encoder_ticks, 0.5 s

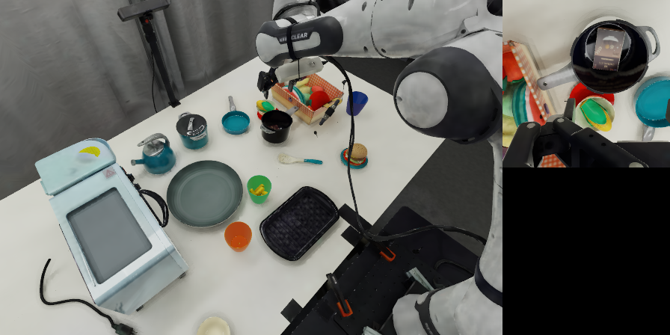R joints -16 37 0 -83 0 126 4, 708 -210 193, 7 -3 -100, 34 94 0, 88. Camera 230 342 798, 42 -38 -82, -67 -74 0
1864,2467,2045,1103,2046,3479,2088,88

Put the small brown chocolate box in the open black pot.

1865,2460,2043,1098,2047,3458,2094,88
